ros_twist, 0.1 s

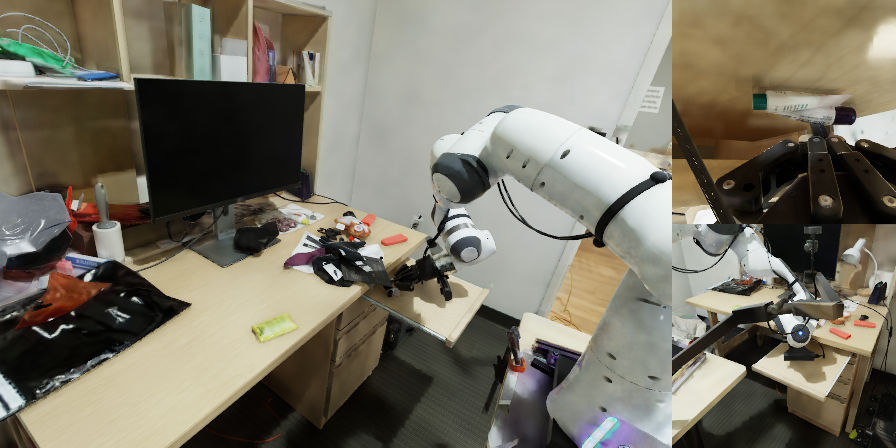R 515 -343 -52, 70 39 -60, -49 87 0, 0. Camera 178 585 590, 47 -78 -42, -83 -55 10

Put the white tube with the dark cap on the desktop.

twist: {linear: {x: -0.012, y: -0.008, z: 0.001}, angular: {x: 0.00, y: 0.00, z: 0.00}}
gripper: {position: 0.000}
